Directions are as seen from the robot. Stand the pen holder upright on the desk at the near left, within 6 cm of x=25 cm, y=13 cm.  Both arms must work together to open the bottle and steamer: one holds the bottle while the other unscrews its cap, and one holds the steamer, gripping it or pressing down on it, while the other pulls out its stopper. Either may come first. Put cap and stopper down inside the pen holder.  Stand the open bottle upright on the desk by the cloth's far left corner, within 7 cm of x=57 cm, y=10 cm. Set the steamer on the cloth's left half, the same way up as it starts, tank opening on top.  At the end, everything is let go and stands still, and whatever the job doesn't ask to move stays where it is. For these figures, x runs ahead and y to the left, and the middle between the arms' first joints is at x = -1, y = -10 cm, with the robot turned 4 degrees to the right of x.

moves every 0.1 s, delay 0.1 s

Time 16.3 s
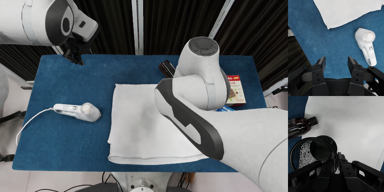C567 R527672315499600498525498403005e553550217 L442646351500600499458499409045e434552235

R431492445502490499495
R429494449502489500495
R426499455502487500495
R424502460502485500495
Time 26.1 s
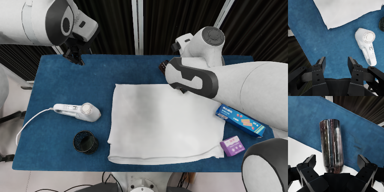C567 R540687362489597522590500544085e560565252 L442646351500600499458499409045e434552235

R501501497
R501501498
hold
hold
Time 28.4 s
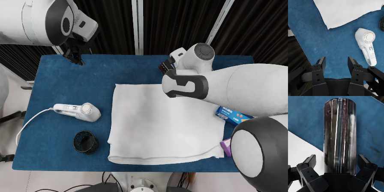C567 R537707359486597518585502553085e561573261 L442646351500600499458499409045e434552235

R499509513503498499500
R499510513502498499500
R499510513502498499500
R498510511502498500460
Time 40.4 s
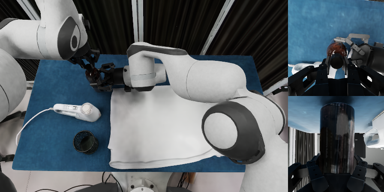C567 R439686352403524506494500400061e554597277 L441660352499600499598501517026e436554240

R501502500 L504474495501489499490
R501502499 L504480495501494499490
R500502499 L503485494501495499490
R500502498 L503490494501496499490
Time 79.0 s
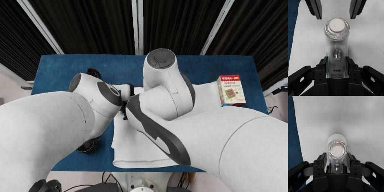C567 R509678317500600500501500400042e549552225 L493695316558582500500500400034e450556240

L498502499
L498502499
L498502499
L498502499
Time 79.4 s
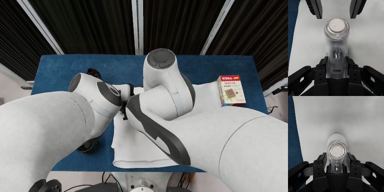C567 R509678317500600500501500400042e549552225 L493695316558582500500500400034e450556241

L498502499
L498502499
L498502499
L498502499
L499502499
L499502499
L499502499
L499502499
L499502499
L499502499
L499501499
R501505499 L499502499
R501509499 L500502499
R500518498 L501503499
R499525499 L501504498
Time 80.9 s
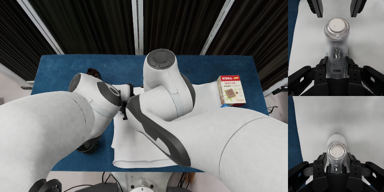C567 R510679316501600500501500400042e549552225 L493695316558582500500500400034e450556241

R498528500 L502505498
R496530502 L502505498
R495526504 L502505498
R494522505 L502505498
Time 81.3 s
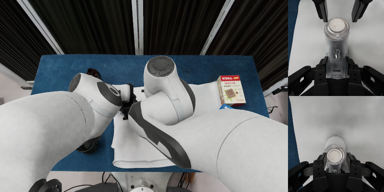C567 R511683315502600501501501400042e549552226 L493695316558582500500501400034e450556241

R494517505 L502505498
R494513505 L502505498
R494510505 L502505498
R495510506 L502505498
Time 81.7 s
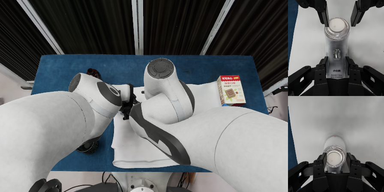C567 R511685315502600501501501400042e550553229 L493695316557582500500501400034e450556241

R495510506 L502505498
R495509505 L502505498
R496507505499500501460 L502505498
R497504505499500501460 L502505498
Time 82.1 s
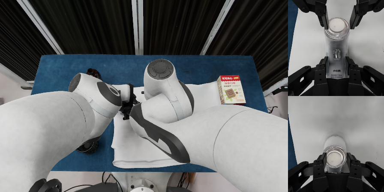C567 R510687315501600501501501400042e550553230 L492695316557582500500501400034e450556241

R497503503499500501460 L503505498
R498504499498500501472 L503504498
R498504499499500501472 L503504498
R498504499499500501472 L503504498
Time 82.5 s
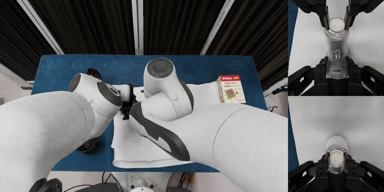C567 R510687316501600501501501400028e550553231 L492696316557582501500501400034e450556241

R498504499 L503504498
R498504499 L503504498
R498504499 L503504498
R498504499 L503504498
R498503499 L503504498
R498501499 L503504498
R498497499 L503504498
R498493499 L503504498
R498486499 L503504498
R498479499 L503504498
R498470499 L503504498
R498462499 L503504498
R499459500 L503505498
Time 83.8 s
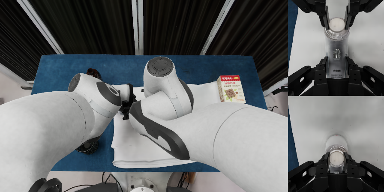C567 R510686316501600500500500400028e550553230 L492695316558582500500501400034e450556241

R499457500 L503505498
R499460499 L504505498
R500469495 L504505498
R502479490 L504505498
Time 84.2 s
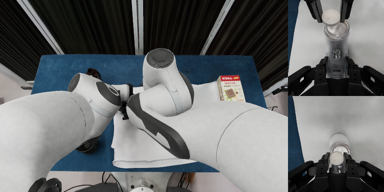C567 R509680319500600500499500400028e549553228 L492695316558582501500501400034e450556241

R502484488 L504505498
R502486488 L504505498
R502486489 L504505498
R503486491 L504505498
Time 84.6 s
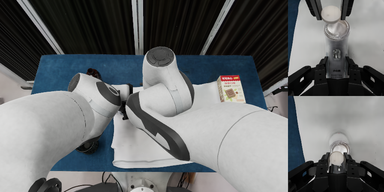C567 R509679318500600500500500400028e549552227 L492695316558582501500501400034e450556241

R503487493 L504505498
R504490495 L504505498
R503495498 L504505498
R503499500 L504505498
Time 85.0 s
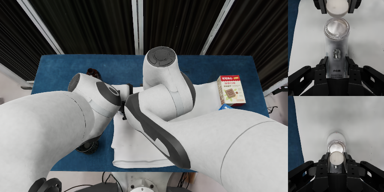C567 R509675316500600500501500400028e549551223 L492695316558582501500501400034e450556241

R501502502 L504505498
R500503503 L504505498
R499503503 L504505498
R497503503 L504505498
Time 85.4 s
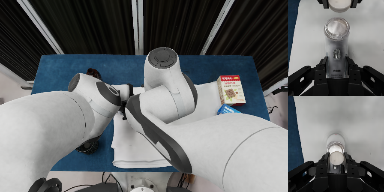C567 R510675315500600501501501400028e549551221 L492695316558582501500501400034e450556241

R497503503 L504505498
R497503503 L504505498
R497503503 L504505498
R497503503 L504505498
R497503503 L504505498
R497502503 L504505498499499501524
R498502503 L504505498499499501524
R498500503 L504505498499499501524
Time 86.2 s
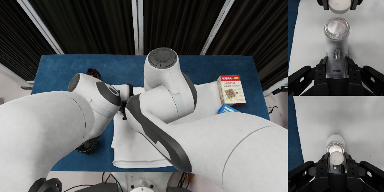C567 R510675315500600500501500400028e549551222 L492696316558582501500501400038e450556241

R499500502 L506503498499500500516
L510495501
L512488504
L511487506501499497500
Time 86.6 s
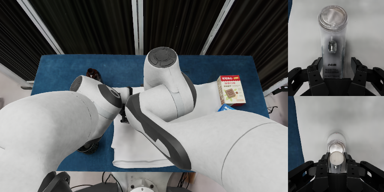C567 R509675316500600500501500400028e549551223 L491700314555583499499499400058e451557243

L508488505501499497500
L505490502
L502493499
L501495497
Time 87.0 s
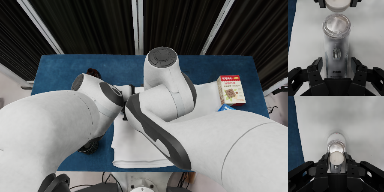C567 R509675316500600500501500400028e549551223 L493698316556583500499501400058e451557242

L500497496
L499499496
L498501495
L495497496
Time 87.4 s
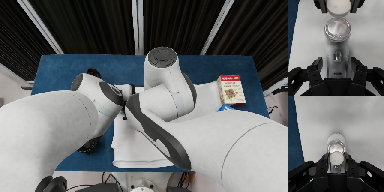C567 R509675316500600500501500400028e549551223 L494696316557582500500501400058e451557241

L492493497
R500499497 L485482499
R499498493 L478473499
R497497485 L464461498
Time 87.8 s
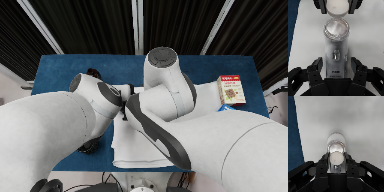C567 R509675316500600500501500400028e549551223 L492694316558582501501500400058e447555239

R495495477 L454452497
R489494465500499499490 L442446495
R484491457501497499490 L435444493
R473490452501492498490 L429445492
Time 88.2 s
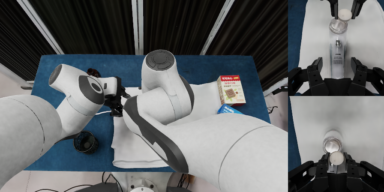C567 R506676312499600499502499400028e549551221 L480682317557582500501500400058e438551231

R465490451502489498490 L426447491
R452493454502484498490 L423450491500501502500
R442496458502480499490 L422453491500501504500
R433500462501477499490 L421457492500501509500
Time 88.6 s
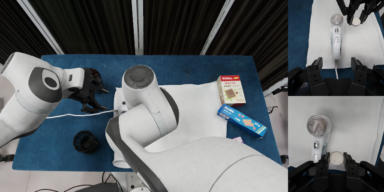C567 R492675300499600499514499401028e546550216 L458666316558581500501500400058e424549217

R427502468501474499490 L419459494499500514500
R422505474501472499490 L416463494499500521527
R419510478500471500490 L413466494499500527527
R420514481499474500490 L413470493498500532525
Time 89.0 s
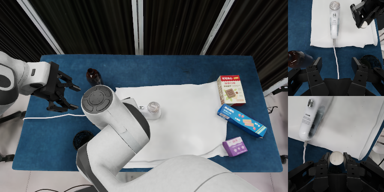C567 R467674288500600502543502410028e542551218 L430653313545589501501501400074e418550203

R423517483498477499490 L415472493498500535511
R432518486498482499490 L425476494498500533500
R439518487498486499490 L434479495498500530500
R452516491499492498490 L449485496498500523500
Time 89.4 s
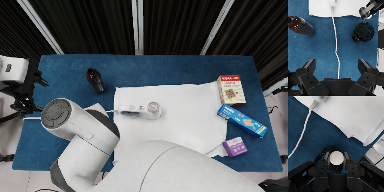C567 R448678282498600501560502420028e537555228 L410646310518598501501501400085e419550197

R464514495500495498490 L460489498498500518500
R476510498 L474493500498500512500
R485507501 L482495501498500508500
R493504503501501497490 L487496501499500506500
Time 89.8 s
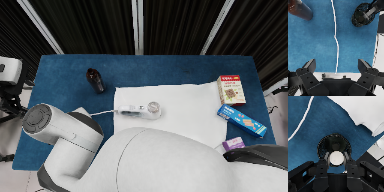C567 R437681279497600499565501424028e532560236 L401643309505600501501501400085e421550195

R497502504502501497490 L488496502499500506500
R499501504502501497490 L488496502499500506500
R500501504502501497490 L488496502499500505500
R500501503502501497490 L491497502499500504500
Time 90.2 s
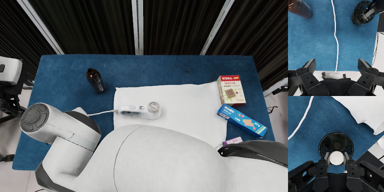C567 R435682280498600498565500424028e531561237 L400643309502600501500501400085e421550195

R500502503502501497490 L493498501
R499502502 L496500501
R499502501 L498501501
L499502501
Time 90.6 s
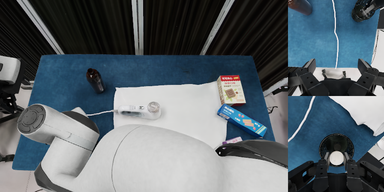C567 R436682280500600500565500424028e530561238 L398642309500600500500500400085e421550195

L500502501
L500502502
L500502502
L499502502
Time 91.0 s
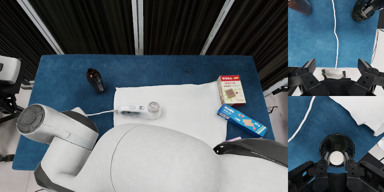C567 R435683280500600500565500424028e530562238 L398642309500600500500500400085e421550195

hold
hold
hold
hold
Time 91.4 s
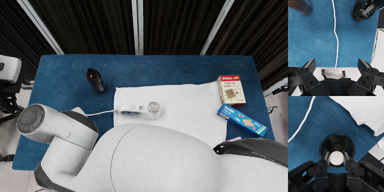C567 R435683280500600500565500424028e530562238 L398643310500600499500499400085e422550196

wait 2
R501502499499500501490
R501506499499500502490
R501514498497500504490
R501523498495500506490
R501528498495500507490
R501529497494499507490
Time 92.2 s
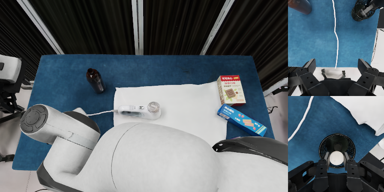C567 R436686280498600498564500423028e530563240 L398642310499600499501499400085e422550196

R501525497495499505490
R500519497497498504490
R499513498498498503490
R499508499499498503490
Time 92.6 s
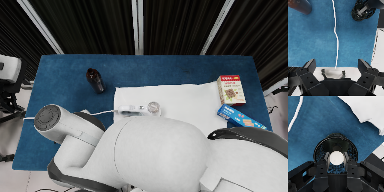C567 R436692280496600495563499423028e529565243 L398642310499600499501499400085e422550196

R499505500500498503490
R499503500500498503490
R499503500500498503490
R500503500500498502490
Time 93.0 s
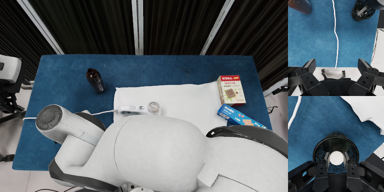C567 R436693280495600495563499422028e529565244 L398642310499600499501499400085e422550196

R500503500500498502490
R501503499
R500502499
hold
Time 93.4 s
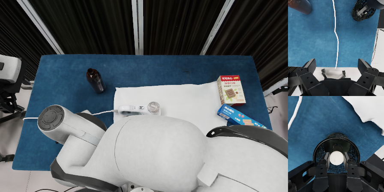C567 R436694280494600495564500423028e529565244 L398642310499600500501500400085e422550196

hold
hold
hold
R500499499499500500514
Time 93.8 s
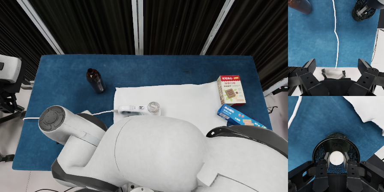C567 R436694280494600495565500424028e529565244 L398642310499600500501500400085e422550196

R500499500499500500505
R500499500500500500505
hold
hold
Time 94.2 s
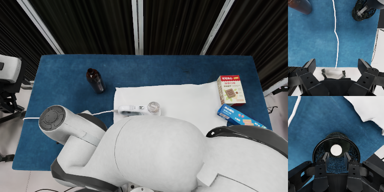C567 R436694279494600494565500424033e529565244 L398642310499600500501500400085e422550196

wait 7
R501496501
R501492501
R502482502
R503473502
R509458502
